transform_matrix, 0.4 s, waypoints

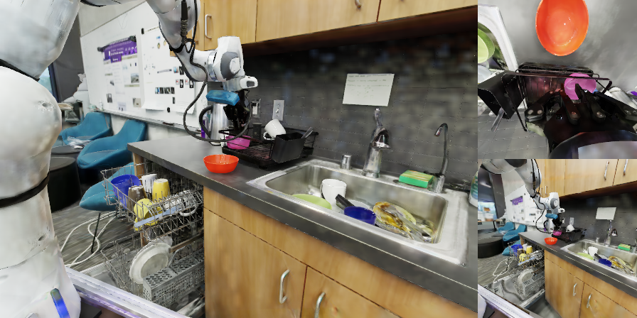R 754 -86 157, 31 -3 -95, 35 93 9, 32. Camera -163 -405 296, 91 31 -27, 33 -94 3
matrix: -0.883 0.353 0.310 0.754 0.362 0.932 -0.030 -0.086 -0.300 0.086 -0.950 0.157; gripper: 0.032

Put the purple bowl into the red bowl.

matrix: -0.893 0.306 0.332 0.795 0.365 0.922 0.133 -0.116 -0.265 0.240 -0.934 0.151
